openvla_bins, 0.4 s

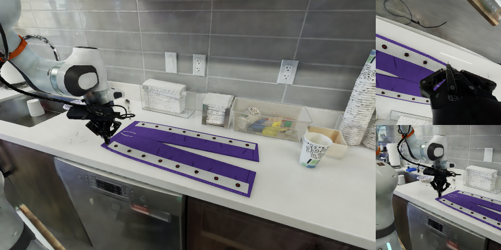R -317 63 755, -2 87 49, -100 -3 2, 1. Camera 481, 1 -87 -49

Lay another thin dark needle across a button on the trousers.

171 133 121 128 156 143 0
